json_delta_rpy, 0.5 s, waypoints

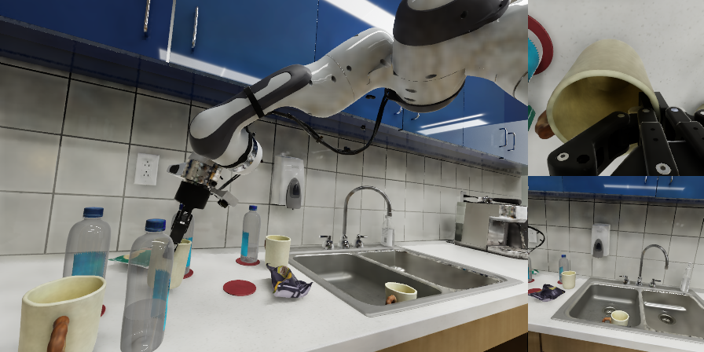R 575 425 110, -1 28 -96, -100 9 4, 8. Camera 32 441 271, 91 -40 6, -40 -91 8

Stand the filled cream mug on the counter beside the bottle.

{"arm": {"position": {"x": 4.2, "y": -0.5, "z": -16.3}, "rotation": {"roll": -1.3, "pitch": -1.9, "yaw": 0.0}, "grip": 0.00}}
